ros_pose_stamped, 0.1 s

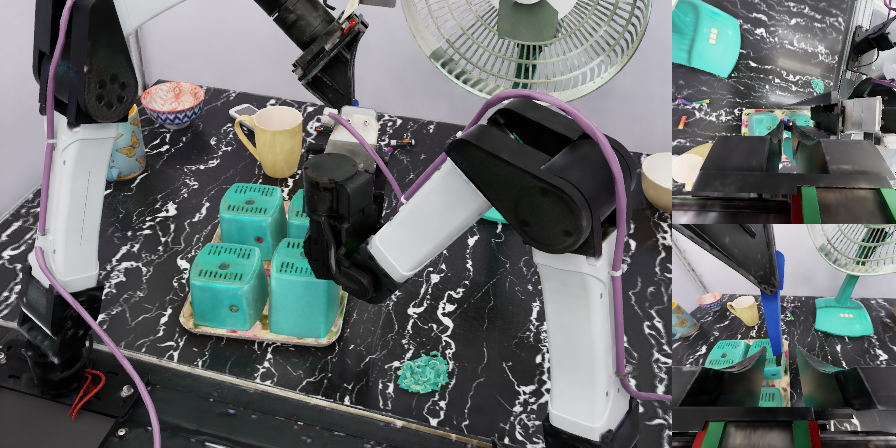R 306 42 163, 99 17 -1, 17 -98 -6, 48. L 331 49 257, -2 -74 -68, -96 -18 22, 12. Camera -475 -183 714, 76 23 -61, 30 -95 0
right_pose: {position: {x: 0.3060, y: 0.0416, z: 0.1633}, orientation: {x: -0.710, y: -0.040, z: -0.699, w: 0.080}}
right_gripper: {position: 0.0483}
left_pose: {position: {x: 0.3309, y: 0.0487, z: 0.2571}, orientation: {x: 0.731, y: -0.550, z: 0.235, w: 0.327}}
left_gripper: {position: 0.0117}

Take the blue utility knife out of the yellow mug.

right_pose: {position: {x: 0.3061, y: 0.0414, z: 0.1633}, orientation: {x: -0.710, y: -0.040, z: -0.699, w: 0.080}}
right_gripper: {position: 0.0436}
left_pose: {position: {x: 0.3309, y: 0.0487, z: 0.2571}, orientation: {x: 0.732, y: -0.550, z: 0.235, w: 0.326}}
left_gripper: {position: 0.0001}
